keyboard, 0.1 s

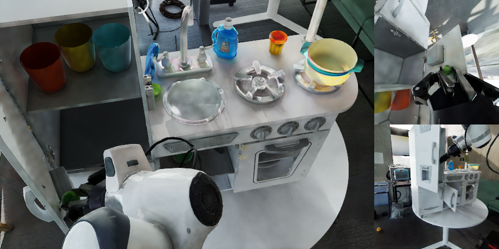R -223 658 303, -72 63 29, -37 0 -93, 33. Camera 1200, 0 81 59, 100 1 0

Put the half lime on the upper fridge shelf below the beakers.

> a7 r1 s2 e2 x33
